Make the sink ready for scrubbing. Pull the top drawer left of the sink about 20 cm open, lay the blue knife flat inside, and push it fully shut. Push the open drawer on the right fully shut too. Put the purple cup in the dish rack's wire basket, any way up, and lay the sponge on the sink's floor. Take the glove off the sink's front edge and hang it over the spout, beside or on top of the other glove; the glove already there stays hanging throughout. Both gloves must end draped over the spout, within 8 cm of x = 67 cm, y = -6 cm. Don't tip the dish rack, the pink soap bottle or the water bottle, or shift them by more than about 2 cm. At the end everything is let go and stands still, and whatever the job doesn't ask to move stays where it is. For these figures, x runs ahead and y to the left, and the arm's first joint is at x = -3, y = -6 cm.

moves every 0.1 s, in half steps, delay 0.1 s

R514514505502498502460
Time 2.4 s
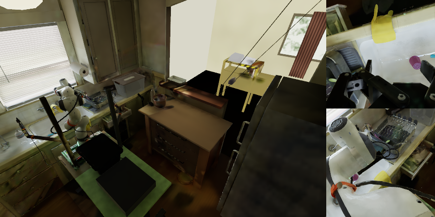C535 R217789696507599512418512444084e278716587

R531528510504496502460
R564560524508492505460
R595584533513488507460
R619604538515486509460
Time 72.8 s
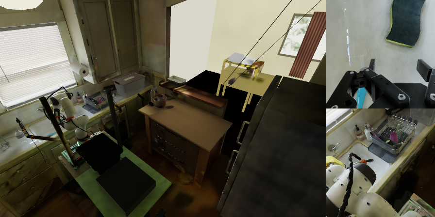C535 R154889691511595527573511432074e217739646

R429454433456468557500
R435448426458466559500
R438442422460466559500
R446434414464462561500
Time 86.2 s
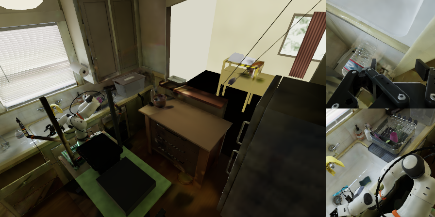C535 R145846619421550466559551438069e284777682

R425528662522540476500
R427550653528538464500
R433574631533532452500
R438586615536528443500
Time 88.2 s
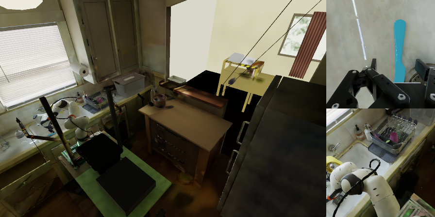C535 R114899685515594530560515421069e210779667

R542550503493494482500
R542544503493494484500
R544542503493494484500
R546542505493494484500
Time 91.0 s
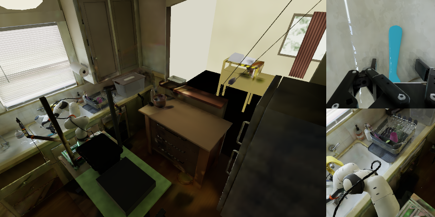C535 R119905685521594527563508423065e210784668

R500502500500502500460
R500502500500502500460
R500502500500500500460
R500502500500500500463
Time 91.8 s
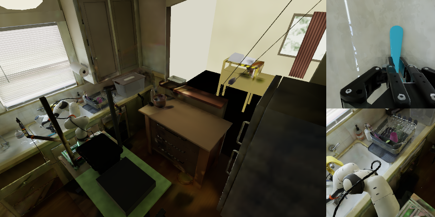C535 R119905685521594527563508423007e210783668

R500506498500500500493
R500504498
R500504498
R500504498
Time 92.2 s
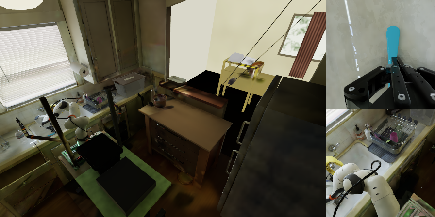C535 R120905685521594527563508423000e210783668

R500504498
R500504498
R500504498
R500504500
R505488486
R510474471498500502500
R524438440496498504500
R534404415495496508500
R540380415495492518500
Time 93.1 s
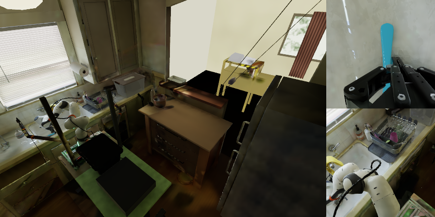C535 R121902678520595526563508423000e213779669

R545372425496486528500
R548380441495478540500
R551390452494472551500e639362514
R553396458494466561500e651370508
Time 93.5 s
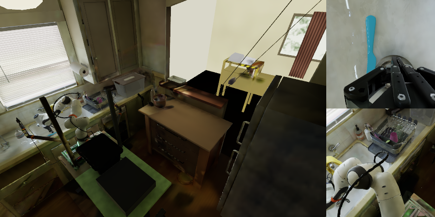C535 R123887667501598522567516427000e226766672

R555396458494464565500
R555392452495464567500
R551390448495462567500
R546388445495462567500
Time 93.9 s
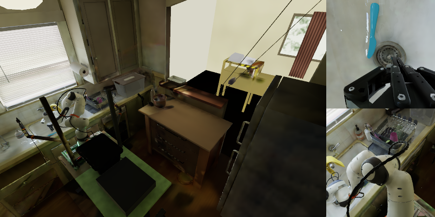C535 R129875661465593514569536437000e246755674

R540388445495462567500
R536386439493462567500
R531386434491462567500
R528382414485462567500
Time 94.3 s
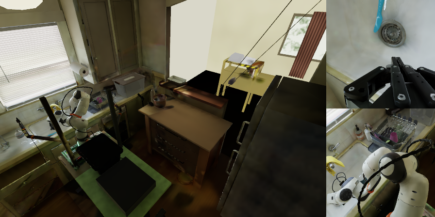C535 R137862652436577502566555449000e266755676

R527380396479462566500
R525380374474464560500
R524382362474466552500
R524392350475468542500
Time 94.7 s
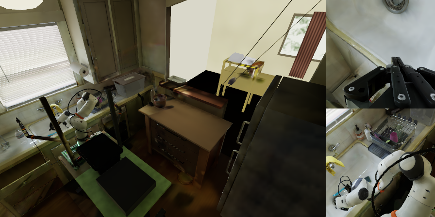C535 R144850633421558479560564452000e282767679

R525402346476470532500e547588507
R527414344479472519500
R531426343481474511500
R531436343480476505500e489536511
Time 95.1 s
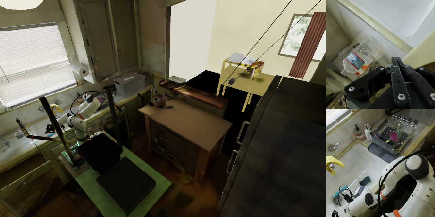C535 R150840607421546460561562451000e287778681

R529444344482476501500e471538516
R523462340483480493500
R519476338485482487500
R509504341486486479500
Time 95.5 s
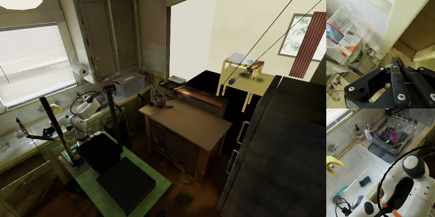C535 R156835582429544446570553452000e280783683

R499526346490492471500
R484558361493498460500e335558518
R473582370499502452500e308546503
R458608391504508446500
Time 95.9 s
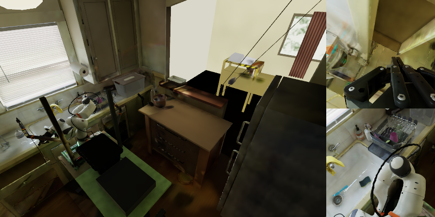C535 R159844559441556441581535452000e260791685

R445628408510510441500
R434640422514514439500e283500439
R429648431516516437500e290492418
R426648439520518438500
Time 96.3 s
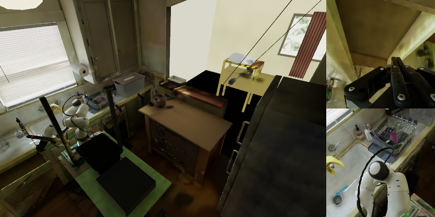C535 R156865544462576447586508449000e231794680

R424644443524516440500
R429624457532516446500e337472377
R434606467537512451500e355464370
R439576484546508463500
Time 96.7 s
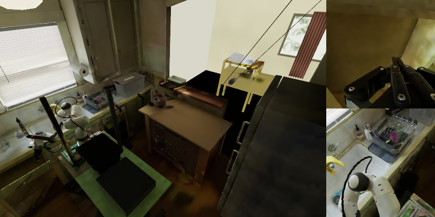C535 R152888536487591461581487443000e207794665

R442552502552504472500
R445530514557500480500
R447516520559498482500
R449508520559496484500
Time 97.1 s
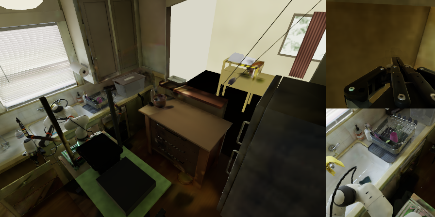C535 R150899536504599487578489438000e192791647

R451506515559494482500e438452354
R453504511553492484500e448462357
R455504509549492485500
R457510509537492485500
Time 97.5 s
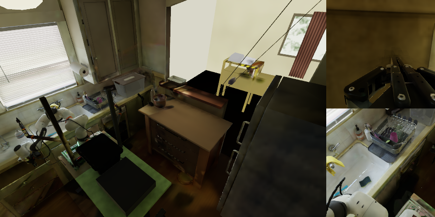C535 R148903538514598514578498438000e184788630

R463514509527494484500
R467508508515496489500
R472500506507496491500
R478494502504496494500
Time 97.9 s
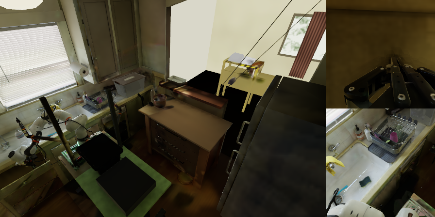C535 R146905539518595526579502439000e181788619

R480494501
R484494499
R484494499
R488494497
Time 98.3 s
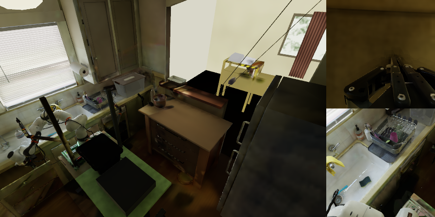C535 R144905540519594527580501440000e181788618

R492494497
R496496496
hold
hold
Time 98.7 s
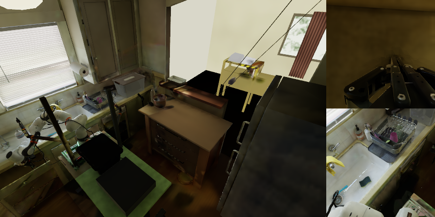C535 R143905539520594527580500440000e181788617

hold
hold
hold
R504492500490502505540
R506486498480502507540
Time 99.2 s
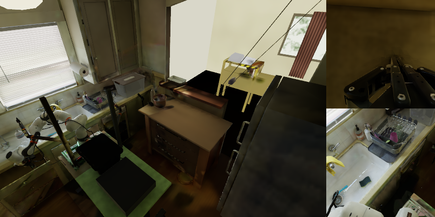C535 R143905539520594527580500440003e181788619

R512472495463502517538
R516458495446502526529
R522446498434502533520
R532436502430502537511e579464681
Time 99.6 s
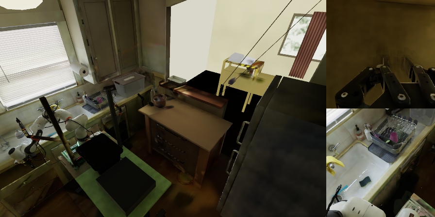C535 R142902537513599507580494441038e185788630

R540426503429502539500e590466672
R546418501431500541500
R553400512437496546500
R558386524443494550500
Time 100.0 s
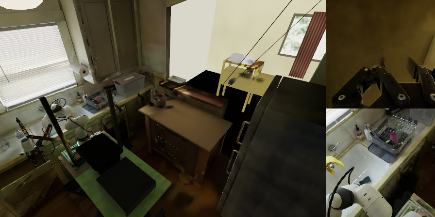C535 R143893537494596472582489444041e197787654

R565362546452490557500
R571344563460488563500
R576332577467488566500e678416608
R578324583473488568500e699424596
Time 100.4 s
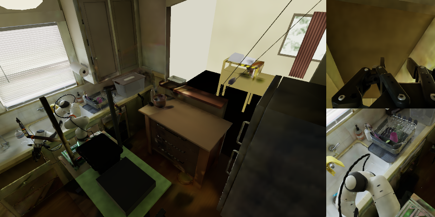C535 R147874545467581451586504448041e217784672

R577328593477488568500
R573336601481490566500
R560356616486494559500
R549372625490498555500
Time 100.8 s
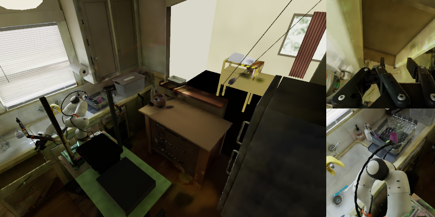C535 R152852561444560443581527449041e246780683

R530402638499504548500
R516424645505508542500e680492487
R502454648510512531500e647494480
R490472647514516523500
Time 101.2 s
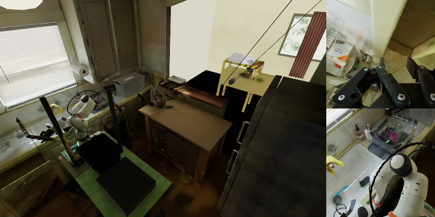C535 R151841587429548449570544443041e272779684

R480486646515520517500
R472496644515520515500
R466504645517522509500e551512486
R462510645518522505500e537514489
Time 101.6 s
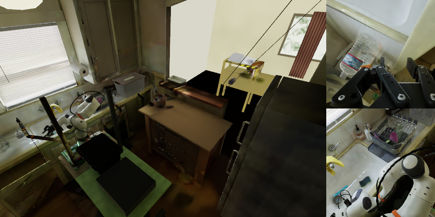C535 R145843612420548465559553439041e284779682

R458524643522526494500
R456536639521528486500
R453550628524528472500
R450560620525528460500
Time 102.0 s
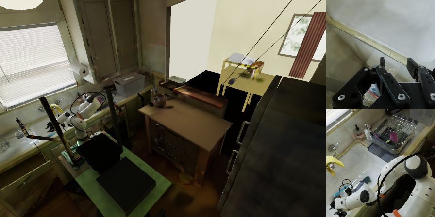C535 R138850638419557485551556435041e284777681

R453568596526524448500
R455572577526522440500
R460570561527520434500
R468572554527518432500
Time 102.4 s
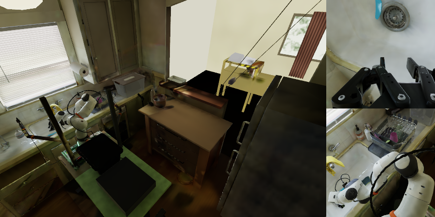C535 R130864652438579502556545431041e268768681

R472574554527518430500
R474574556527518432500
R474576558525520432500
R472580558523520434500
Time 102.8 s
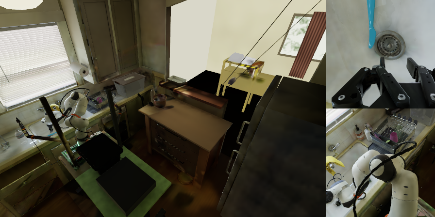C535 R126876660473595517563531429041e243759676

R468582562518520437500e342540455
R464584565512518441500e348566454
R461590579504518448500
R460596593499518452500
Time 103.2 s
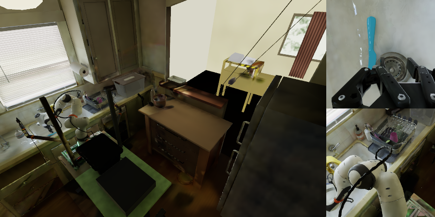C535 R123886669507596528563517424041e222764669

R468590586495514462500
R473582576492512470500
R481562545493508482500
R486540525495506490500
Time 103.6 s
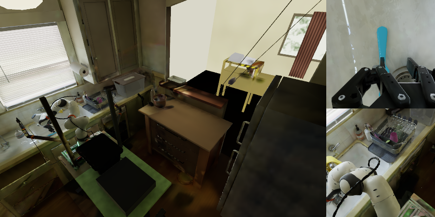C535 R120896680525593525560505420041e210775665

R491520511
R494508506
R498504506
R500504506
